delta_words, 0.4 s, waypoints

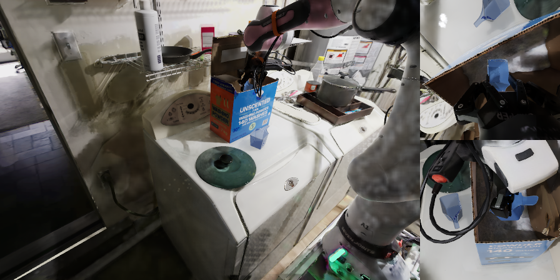R 190 365 947, -9 98 15, -97 -5 -23, 58. Camera 564, 1 58 82, 100 -2 0

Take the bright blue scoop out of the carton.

R right 16 up 137 near 19 tipaway 0 close 40
